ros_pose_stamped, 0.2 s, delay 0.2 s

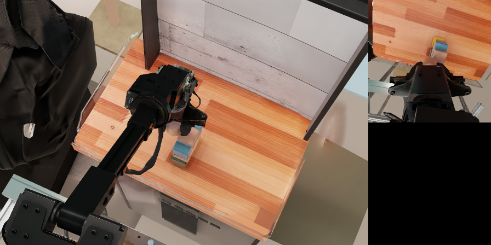R 244 9 135, 0 1 -100, 24 -97 -1, 28. Camera -17 -130 887, 33 16 -93, 42 -91 0
pose: {position: {x: 0.2440, y: 0.0095, z: 0.1347}, orientation: {x: -0.993, y: -0.121, z: -0.003, w: 0.006}}
gripper: {position: 0.0284}

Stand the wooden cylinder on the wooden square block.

pose: {position: {x: 0.2508, y: -0.0111, z: 0.1212}, orientation: {x: -0.993, y: -0.116, z: 0.002, w: 0.001}}
gripper: {position: 0.0172}
